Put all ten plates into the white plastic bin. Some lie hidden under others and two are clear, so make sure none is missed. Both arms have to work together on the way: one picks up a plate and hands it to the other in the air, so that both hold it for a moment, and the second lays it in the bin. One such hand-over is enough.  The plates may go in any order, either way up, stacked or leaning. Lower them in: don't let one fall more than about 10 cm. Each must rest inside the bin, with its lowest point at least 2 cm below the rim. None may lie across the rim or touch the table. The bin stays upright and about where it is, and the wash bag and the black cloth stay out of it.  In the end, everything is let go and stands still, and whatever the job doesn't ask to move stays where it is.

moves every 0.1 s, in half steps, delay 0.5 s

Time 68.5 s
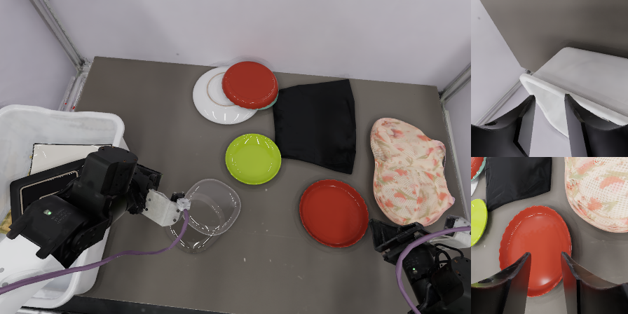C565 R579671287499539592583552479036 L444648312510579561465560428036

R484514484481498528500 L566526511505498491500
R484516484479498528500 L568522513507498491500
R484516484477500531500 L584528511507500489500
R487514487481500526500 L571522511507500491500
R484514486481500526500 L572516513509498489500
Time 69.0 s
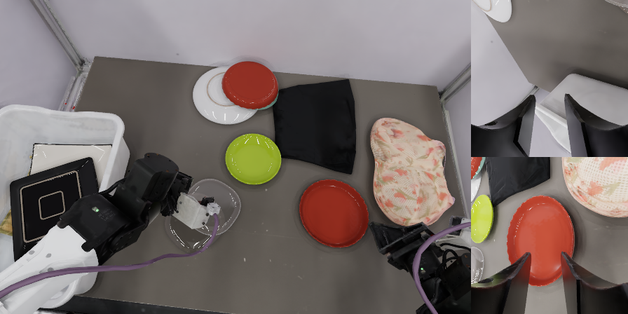C565 R579672285493546589575561474036 L458654314515578561463562431036

R482518484479500526500 L574512516511498487500
R482520484477502529500 L590516517511498487500
R485514488480500524500 L578510516509498487500
R485516488480502524500 L578508520510498485500
R485518488478502524500 L578508520510498483500
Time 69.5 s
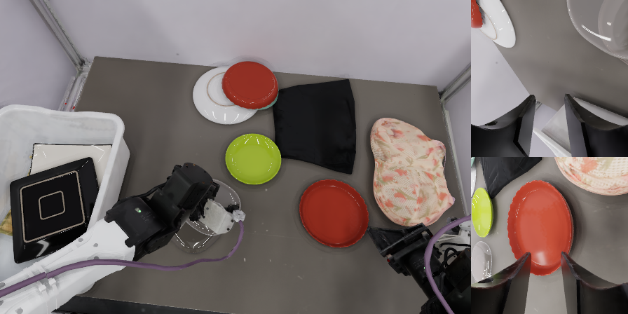C565 R577675283487554583567567467036 L471662314519578560461562432036

R482522486475504527500 L591518521510498483500
R483516488478502524500 L578514516509498485500
R483516488478504524500 L570516517509498485500
R483514490478504522500 L558512520510496485500
R483516490478504522500 L557512522510496485500
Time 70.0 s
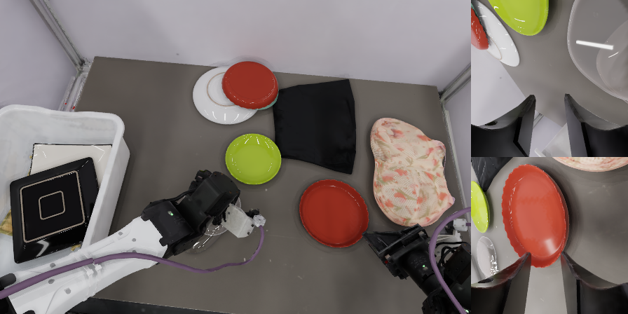C565 R575679280481562576557570457036 L483670314523576560462564434036

R483514490478502520500 L554514519509496485500
R485510491484502518500 L544504516507498487500
R487508491484502516500 L540498518509496487500
R487506493484504516500 L536496516509496487500
R487506493484504516500 L534500517507496487500
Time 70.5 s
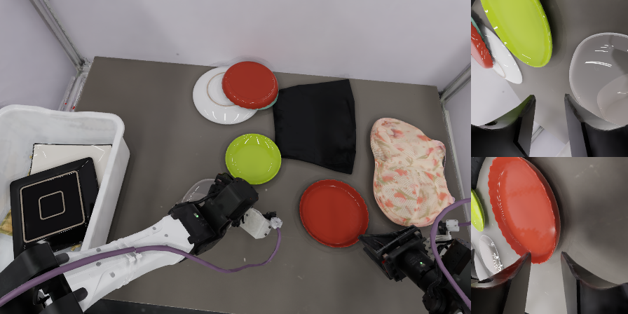C565 R574683279477569569550569447036 L493677315527575560462566435036

R487506493483504514500 L529502513505498489500
R485506491483502514500 L529502513505498489500
R485508491481502514500 L529502511505498491500
R487508493483502512500 L527504511503498492500
R489506493485502510500 L525500509503498492500
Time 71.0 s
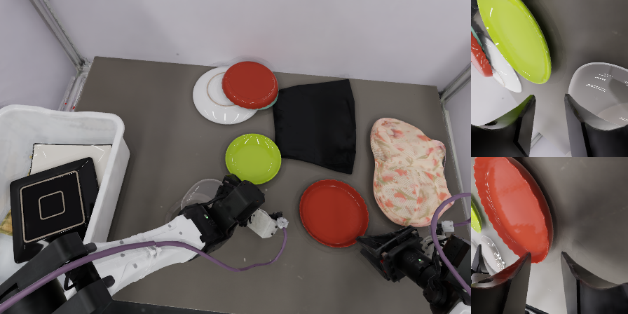C565 R573685278474573564544567440036 L497681316529573561464568436036

R489502493489500507500 L525494507503498492500
R491500493490500505500 L525488507503498492500
R491500493492500505500 L523488508503498492500
R491502493492500505500 L523488508503498492500
R493502495494500505500 L523488508503498492500
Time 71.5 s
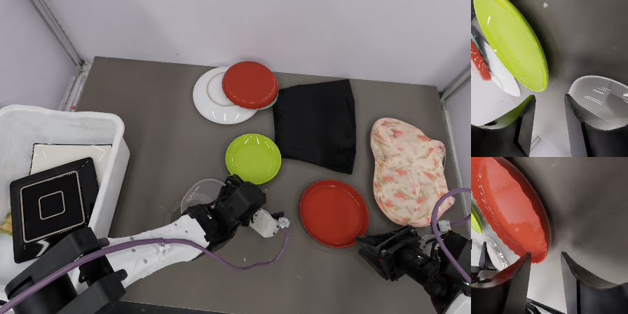C565 R572686278472576559539565435036 L498685317530573562465568436036

R496502496 L521490506503498494500
L512494503
L504498500
hold
L496500502
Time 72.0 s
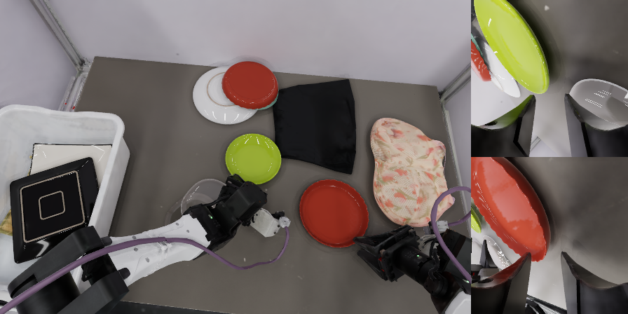C565 R571686277470577557538564433036 L499684318531572562466569436036

L496500502
L496500502
hold
hold
hold
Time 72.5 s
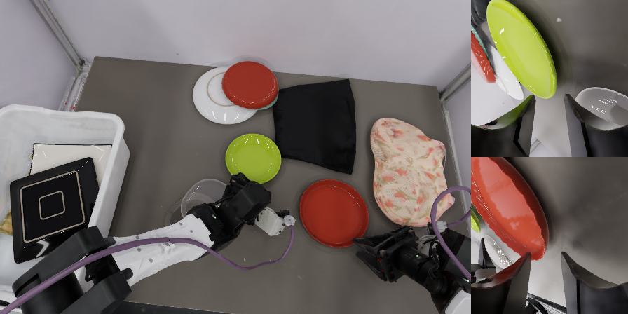C565 R571686277470577556537563432036 L502683318532571563468571437036

L505518510
L510534519502500500500
R497510510 L510532519
R496520519 L504520516
R496518521 L508498519
R500508520 L511494525
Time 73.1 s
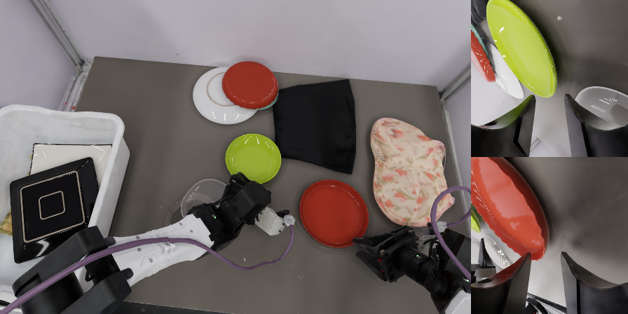C565 R571686277470577556537563432036 L501683318532571563468571437036

R500498524506504497500 L511496529
R499496528506504495500 L507500527
R499498528504504496500 L500504516
R501498528504504496500 L497506508
R506498523504504496500 L494506501498504504464
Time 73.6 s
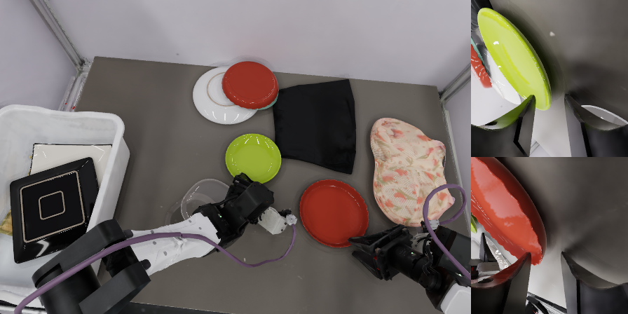C565 R569689278468578554537563431036 L504687320532570564469572438036

R508498519504504496500 L494504501498504504464
R509496513504504496464 L494502501498504502477
R509496511504504496464 L494502501
R509494511504504496477 L496500500
R509492511504502496500 L496500500
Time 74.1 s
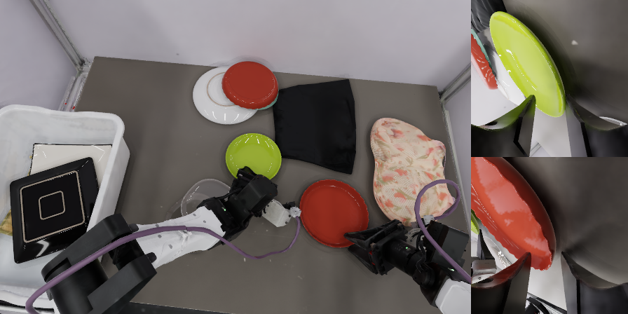C565 R567689281467577554537563432036 L506687324532569565470573438030

R507490509 L490470501
R505490510 L486444499
R505490508 L486442499
R509474507 L482412500
R515456507 L484384504
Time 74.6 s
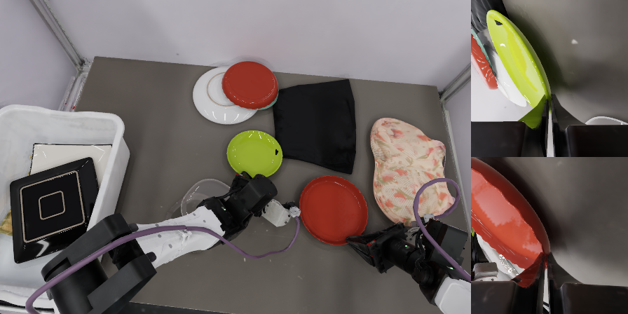C565 R568689281469578554536563431004 L506687324532569565469573438004

R517450504 L491392507504502496496
R514454499 L497410508505502493496
R509468491 L500442504503504494496
R507478487 L496470498
R505476489 L496474498
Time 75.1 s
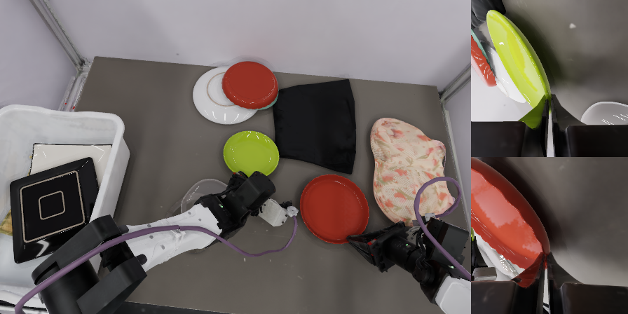C565 R568688282469578555536563431004 L503684323529572563467569436004

R507472493 L498470502
R508472497 L498468502
R506478497506498499497 L500470502504502496496
R502484496 L502482502
R500488496
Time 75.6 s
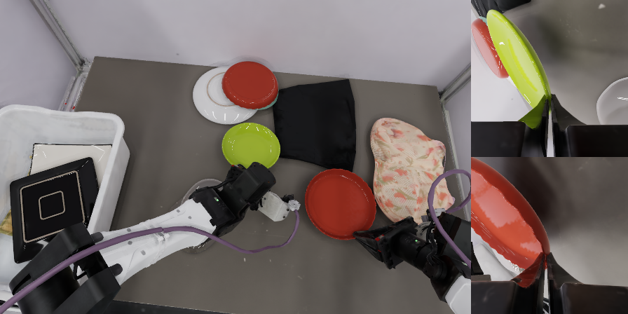C565 R570683283470578555536562431004 L502675324530571563467570437004

R500488496 L500508498
R500490496 L500510498
R500490496 L500510498
R498494496 L500510500
R498498496 L500510500
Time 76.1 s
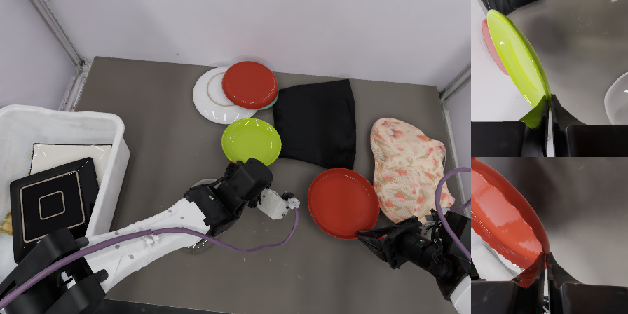C565 R571680283471578555536562431004 L502670324533570564468572438004

R496502498 L500508500
R498502498 L500508500
L500508500
L500508500
L500508500
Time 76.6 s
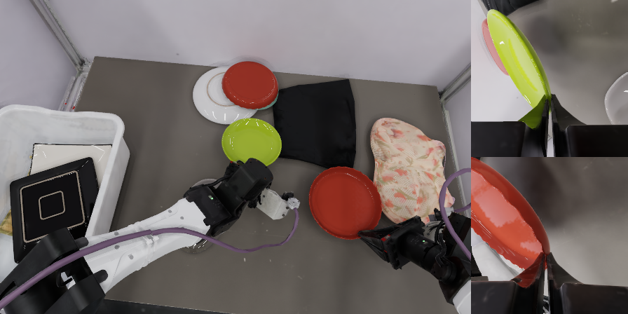C565 R571679283471577557537564432004 L502670324533570564468572438004

L500508500
L500508500
L500504500
hold
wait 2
L475482493498494502496
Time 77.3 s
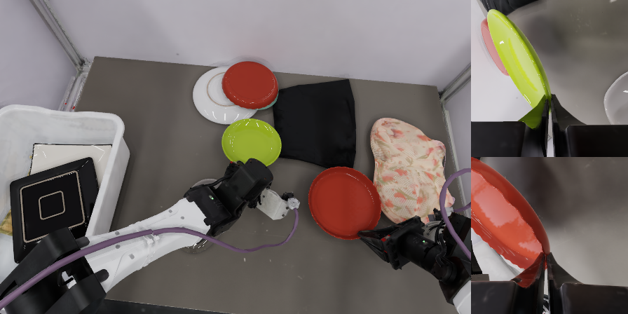C565 R571679283470577557537564433004 L502671324533570564468571438004

L452466485494488503496
L429450477492482505496
L432442481496482502496
L423432478496478500496
L417438472494476503496
L404446466490474505496
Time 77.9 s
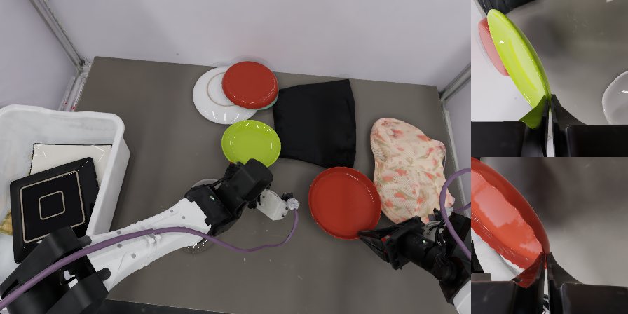C565 R571679283470577557537564433004 L502672324532571563467570437004

L417456470492478505496
L414454469492478505496
L412456465493478507496
L401454460489476507496
L416460466493478507496
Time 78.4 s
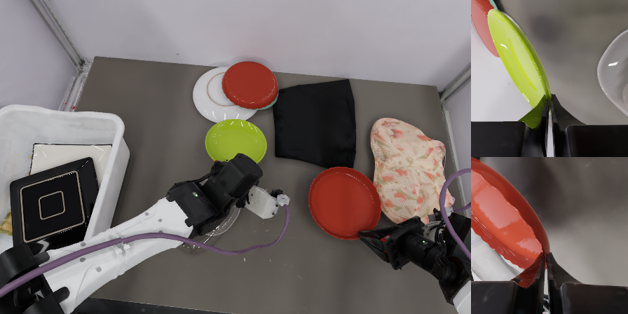C565 R571679283470577556537564433004 L492664321525575562471567431004

L414456467492476505496
L414456465492476505496
L405450460492476505496
L420448468496478502496
L422444466496478502496
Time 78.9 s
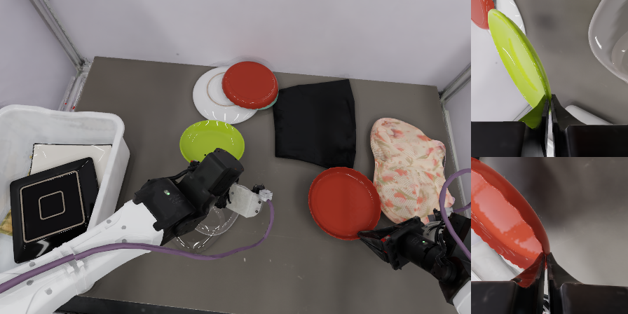C565 R571679283470577556537564433004 L479656316518578560476562425004

L420446464494478503496
L409446459492474503496
L422452464494478503496
L423452460494478501496
L421456456494478501496
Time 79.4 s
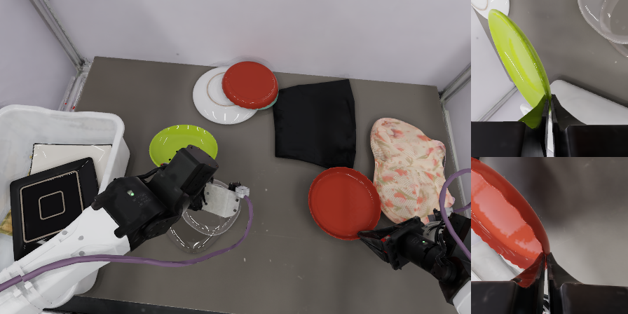C565 R571679283470577556537564433004 L465649311509582556483557420004

L410456451490474503496
L423460458492478501496
L427462453492478501496
L424470448490478499496
L411472441486474499496
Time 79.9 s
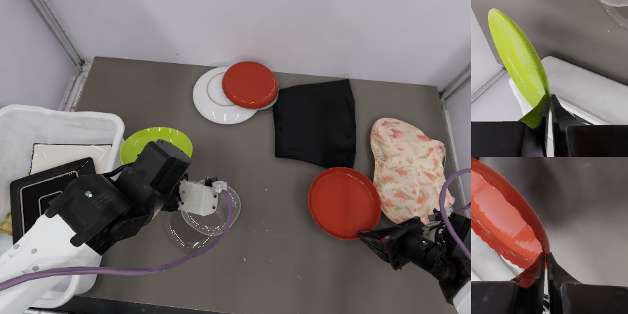C565 R571679283470577556537564433004 L454642306503584554491554416004

L428474449488478497496
L430478445488476497496
L429488439485476495496
L419492432481472496496
L432492441485476495496
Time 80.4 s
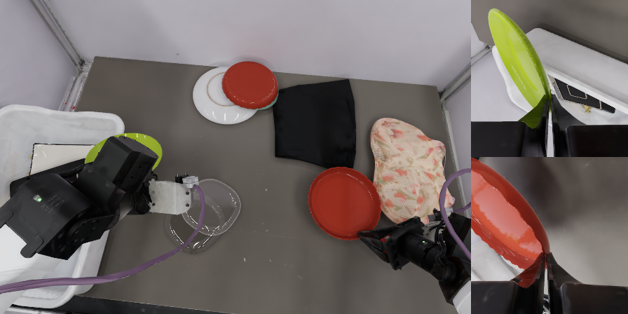C565 R571679283470577556537564433004 L439636300494587549503549413004

L435498438485476495496
L435504438485474493496
L425508435483470492497
L417518434483466494497
L421532434483468494496
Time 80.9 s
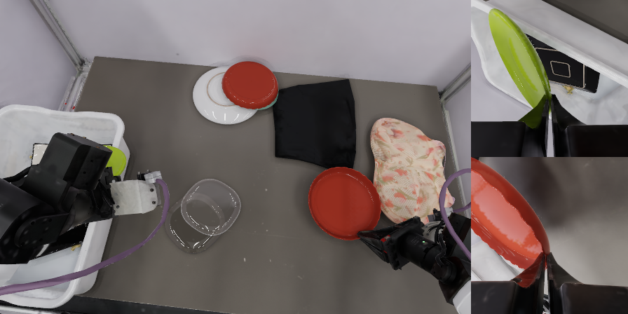C565 R571679283470577556537564433004 L426633293489590542517544412004

L425544437483472494497
L428554443483472494497
L431558451487474495497
L436562460491474495497
L457548476498484496497
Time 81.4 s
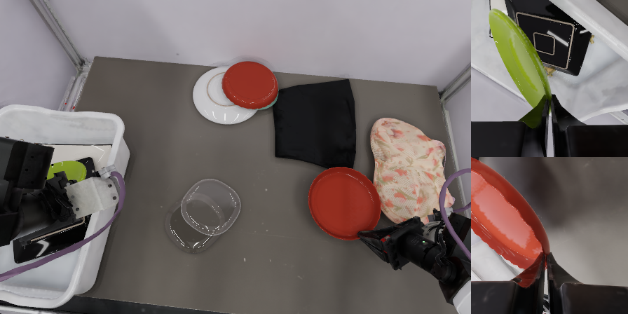C565 R571679283470577556537564433004 L411633286485592536537539416004

R477484510498490500497 L458548484500484496497
R456468523496482498498 L454554487502482496497
R437452533496474496497 L446568481502476496497
R451450533498480496498 L456556482500480498497
R451454531498484496497 L477554490502488498497
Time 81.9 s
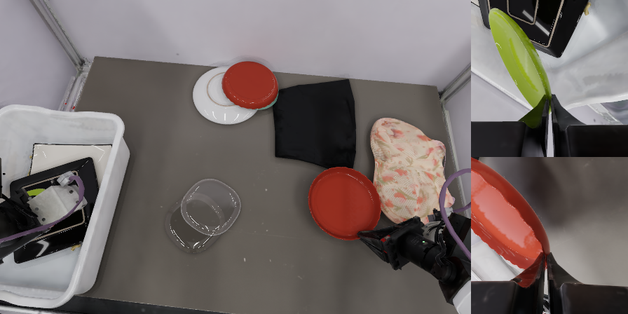C565 R571679283470577556537564433003 L395641276479595524557532424004

R446460526494486497498 L491554495504492498497
R433458531492484497498 L495568490502490498497
R443460528496486498498 L497556486502490498497
R445460528496490496498 L503546490504492498497
R444462526496490496498 L509540491504494500497
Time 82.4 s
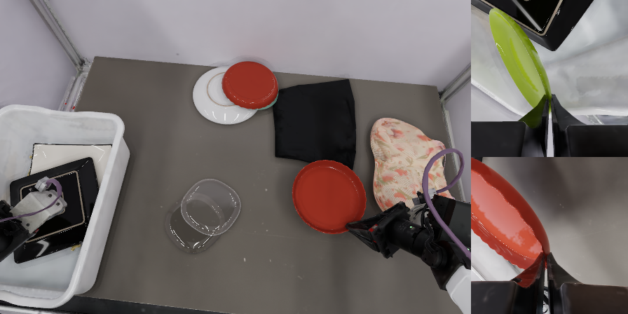C565 R563674287464577552547563438003 L385651272476595520569531434004

R431456533496488496498 L515544486
R441460528498488498498 L515538486
R442462526498490496498 L513528489
R440462524498490496498 L513524489
R427458530498488496498 L513524487495500494497
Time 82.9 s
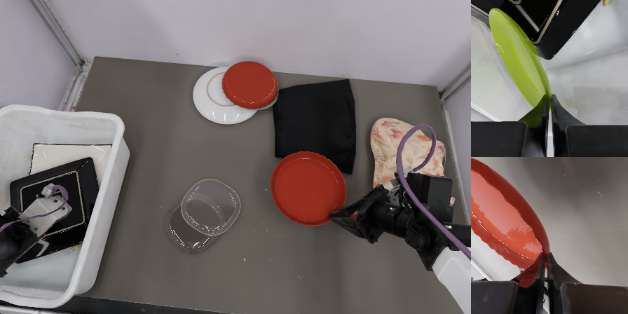C565 R551668291459579545554561443003 L384660271476595519571531437004

R438462524498490498498 L515522486495500494497
R440462522498492498498 L514520484495500494533
R438464521498492496498 L516518484493500493533
R424458524500488496498 L516516484493500493528
R434462521500490498498 L515514486495500494500
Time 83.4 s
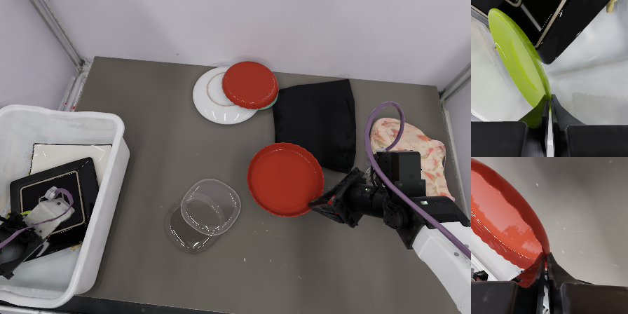C565 R537662297455580539562559449003 L384663271474594522572534439004

R438464519500492498498 L515512486495500494500
R437464517498492498498 L515512486495500494500
R424460520500490496498 L515510486495500494500
R431464515500490498498 L513510487495500494500
R433466511500492498498 L513500487495498494500
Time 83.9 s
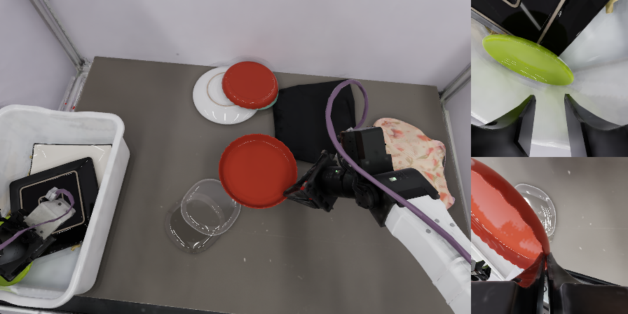C565 R524657301452581534567559454003 L384663271474594522572534439036

R435468511500492498498 L511492487
R423464514500490498498 L513484487
R435468511502492500498 L509482491
R432468507500492500498 L510464495
R432470505500494500498 L508450497
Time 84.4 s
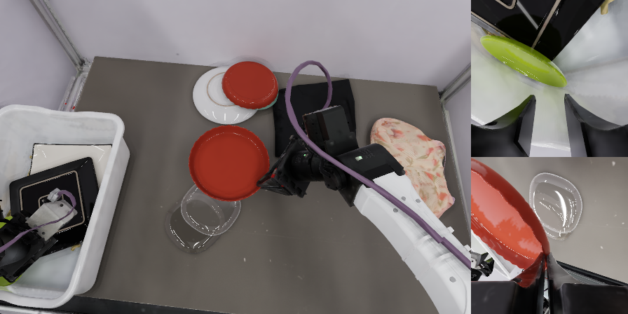C565 R509652305449581529571559461003 L385664270475594522572533439036

R425464510500492502498 L508440499
R442472502502494502498 L506454497
R451476497500496500498 L505454493
R461478496500496500498 L505452491
R458474502 L503446494
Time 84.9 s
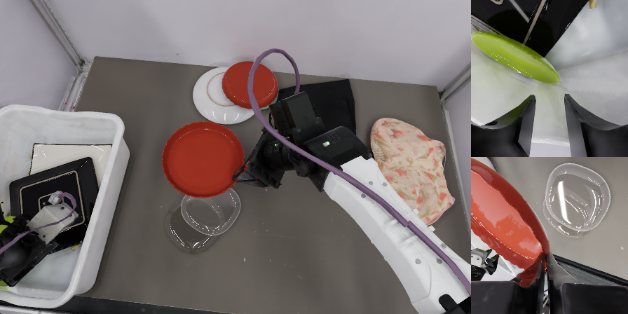C565 R497649307447581526573559466003 L386663268476595519573530438036

R460476502502496502498 L504450496
R468480497 L503462494
R476480498 L503472494
R478480498502500502498 L504476496
R478480498 L504476498
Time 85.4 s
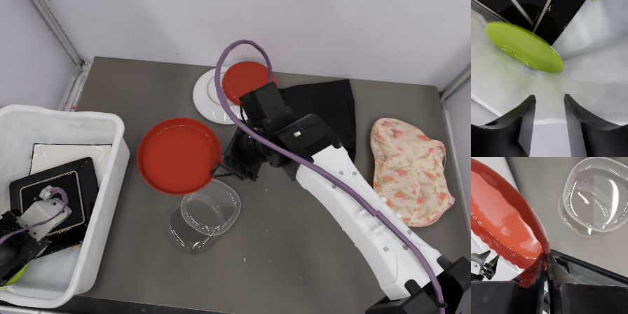C565 R486646309445580523574560470003 L387654268476595521572532439036

R478480500502498502498 L502476498
R476480500 L502476500
R482480500 L500480500
R488484497 L500484500
R493484495 L500488500
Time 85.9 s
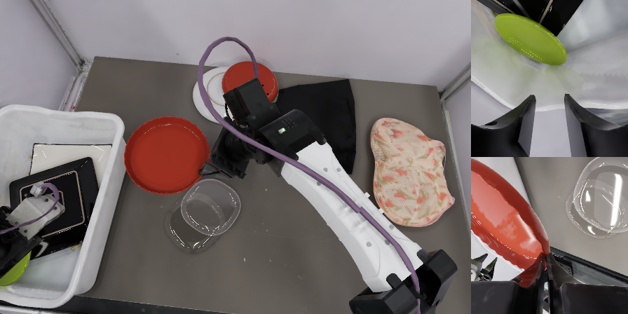C565 R481645309444580522575560471003 L387649268476595521573532439036

R494482499 L500490500
R494482499 L500490502
R494482499 L500492502
R496484498 L500494500
R498490500
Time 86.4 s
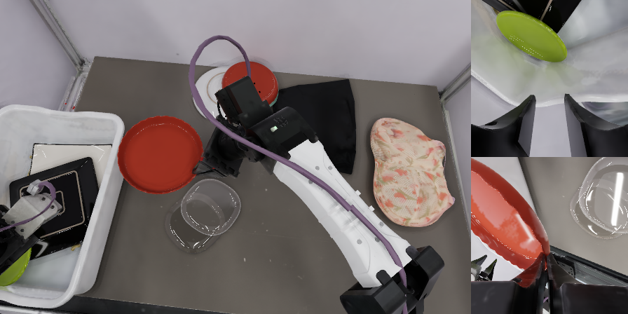C565 R478645309444580521575560472003 L387646268476595520573531439036

R500494500
R502496502
hold
hold
hold
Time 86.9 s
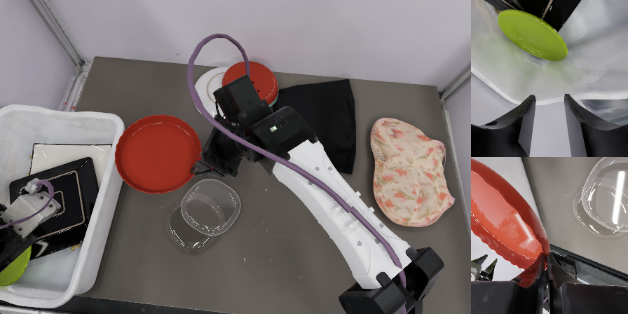C565 R477643309443580521575561472003 L387645268476595520573531439036

L520494516502516504500
L539490530505532508500
L557484542507544509500
L559478542511546513500
L554476539514544515500
L554474541516544516500
L555474543518542516510
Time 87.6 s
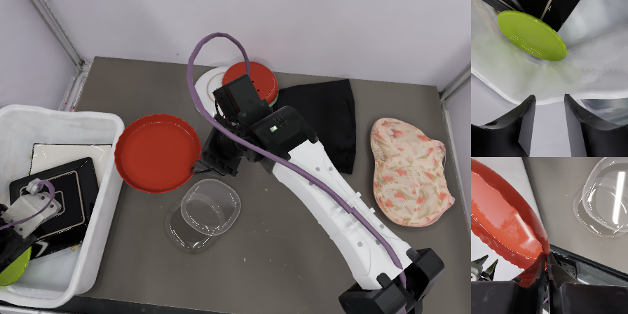C565 R477643309444580522575561472003 L389645269477595521570531436036

L555472547518542516510
L559470550522542514507
L562468552524542514500
L568468551523544512500
L572468551525544511500
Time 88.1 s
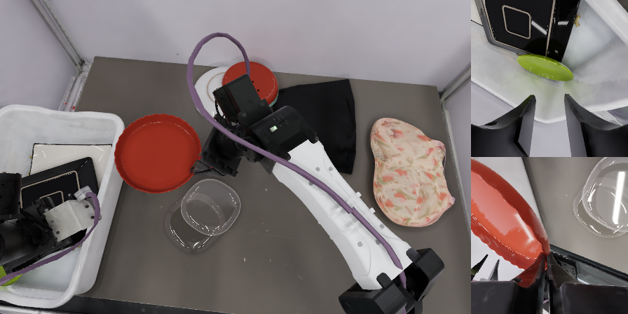C565 R477643309444580522575561472003 L403643276483594531544535417037

L576468550525544511500
R500496500 L580470550525546511500
R500496500 L555474543521532510500
R500496500 L557472542523530508500
R500496500 L563470542525532505500
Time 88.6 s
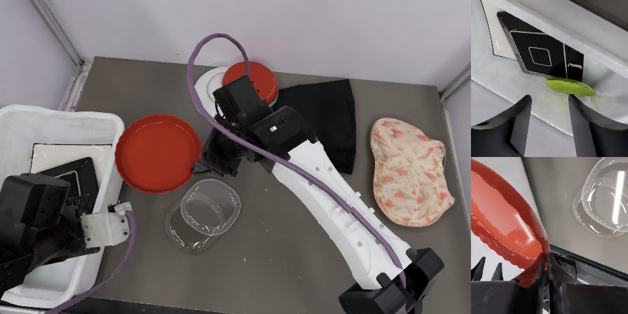C565 R477643309444580522575560472003 L418640282491590543515544411046

R500494502 L558472536524530503500
R498496502 L568476537524532503500
R498494502 L572478539526534501500
R500494502 L578480534526540501500
R498496502 L575482528526542501500
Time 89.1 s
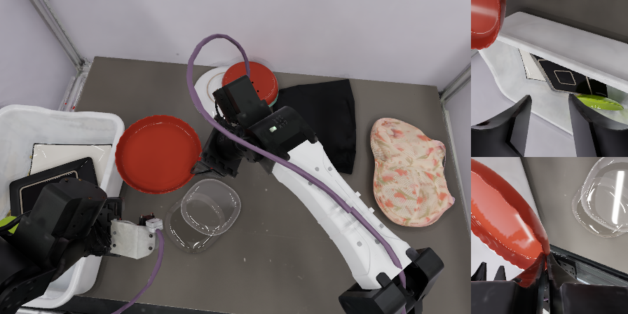C565 R477643308444580521575560472003 L432637287500586551491551414046

R500494502 L549496529520530502500
R500496502 L531512527514518503500
R498496502 L517524530510508501500
R498496500 L515528533508504501500
R498496502 L513524529506504501500
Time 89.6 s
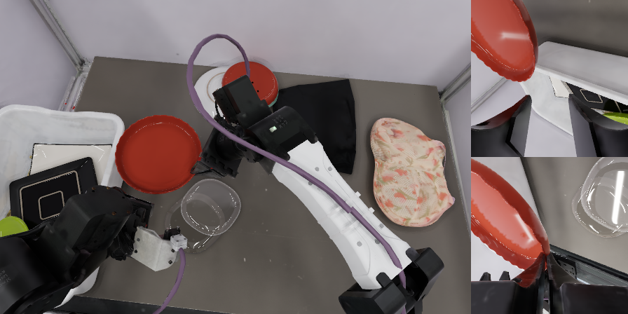C565 R477643308444580521575560472003 L445634291514581557473559424046

R500496502 L511526529506504501500
R500496502 L509524527506502499500
R500498500 L507526525
L508524523
L506520521
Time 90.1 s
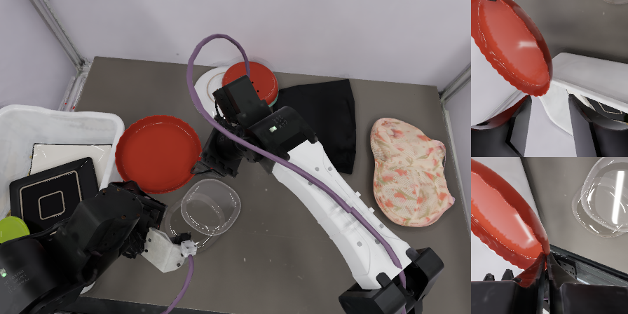C565 R477643308444580521575560472003 L451635294518578560466563430046

L506520519
L504522520
L504522518
L503518514
L503512512
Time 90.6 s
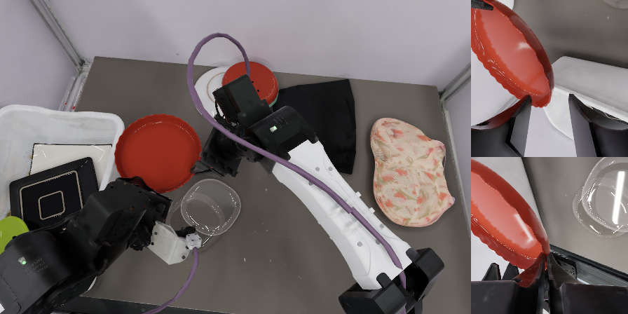C565 R477643309444580522575560472003 L452638297519577561466563430046

L501510510504502502460
L501510508502502502460
L499512508502502502467
L501508508
R498498496 L501506508
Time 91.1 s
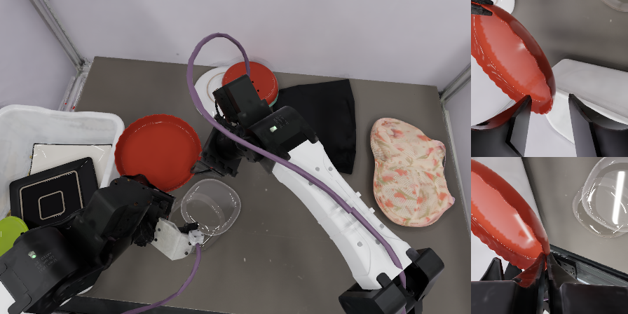C565 R477643309444580522575560472003 L452640299519577561466564431046

R495498494 L500502504
R495496492
R495496492
R495496492
R495496492
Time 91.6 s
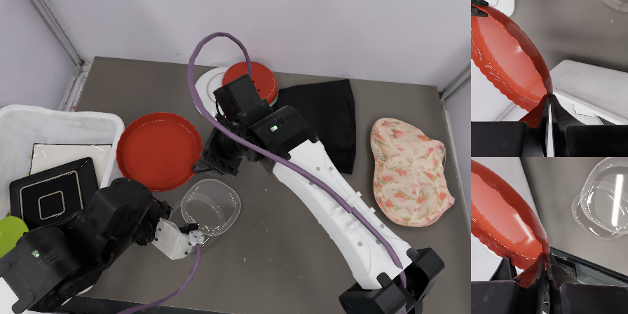C565 R478643310445580523575560472003 L453641299519577561464564432004

R495496492
R495496492
R495498492
R495496492
R495498492
R495498492
R495498492
R495498494
R495498494
R495498494
R495498494
R495498494
R495498494
R495498494
R497498494498498502540
R497498494500498502540
R502500500502500498537
R518512522509510487506 L498494500
R545496528510514485500 L498492500
R563474524510516483500 L498492500
R571480541513522487500 L474488485496490500497
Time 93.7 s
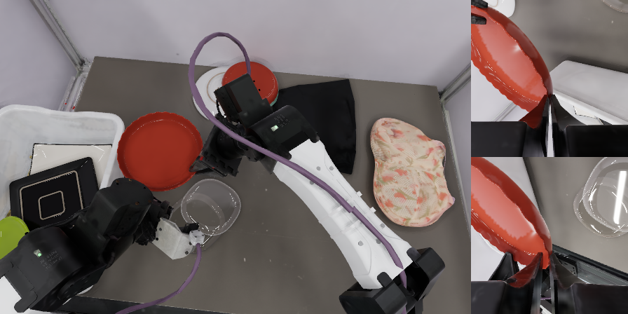C565 R476642307441578519573562473025 L453642300519577561464563432004

R575492565515528488500 L448484467490480501497
R570516577515532488500 L431482457486474501497
R562548596515536488500 L420476450486470501497
R553570607515540490500 L420472448486470501497
R550574617517544492500 L420474444484468504497
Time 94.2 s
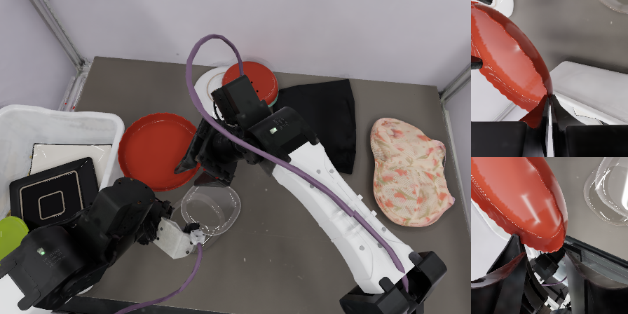C565 R476637304436576516571565474046 L453642300519577561464563431004

R545552600517538492500 L439480456486476503497
R545540604521540494519 L439480452484476504497
R547540608524542496519 L436482448484474504497
R554556615524546496513 L430478441482470504497
R552550599519540494500 L445480451486478503497
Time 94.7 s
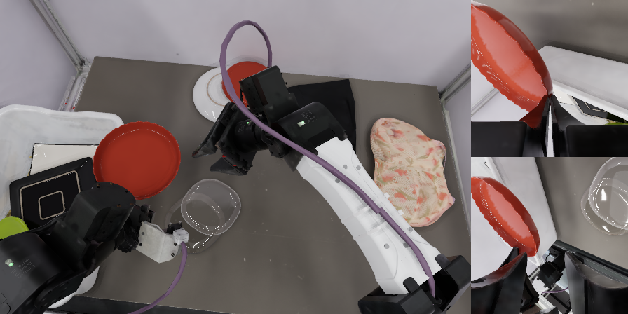C565 R483639312437574525567567468046 L442641293511581557475558422004

R555546605521544494500 L444482447486476501497
R555548607524546496500 L442486444484474502497
R560560612524548496500 L437484436482470500497
R568570616526552495500 L437486436484468498497
R573568621528554495500 L439492434484468498497
